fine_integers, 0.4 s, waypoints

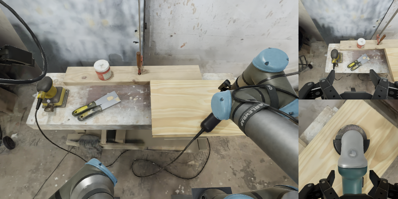R 413 -390 119, 12 -13 -98, -77 -64 -1, 87. L 372 329 425, 49 0 -87, -1 -100 -1, 88. Camera 72 -4 751, 50 -3 -87, -3 -100 2
41295,-38987,11898,27768,-12934,2464,8705,37240,32899,42471,-30328,177,-8031,8759

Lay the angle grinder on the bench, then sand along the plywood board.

41247,-39153,9438,27749,-12944,2435,8705,37240,32899,42473,-30328,176,-8031,8760
